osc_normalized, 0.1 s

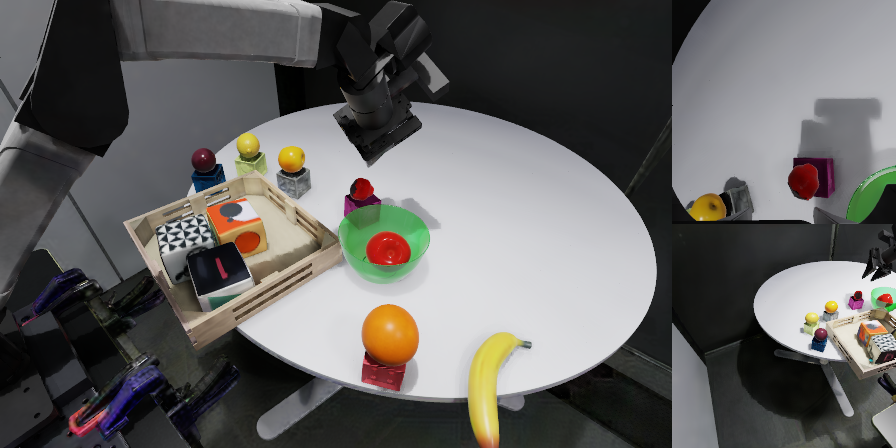R 558 -86 175, 63 23 -74, -19 -88 -44, 53. Camera 126 -430 484, 55 52 -65, 68 -73 0

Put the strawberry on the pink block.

[0.000, 0.000, 0.000, 0.000, 0.000, 0.000, -0.42]
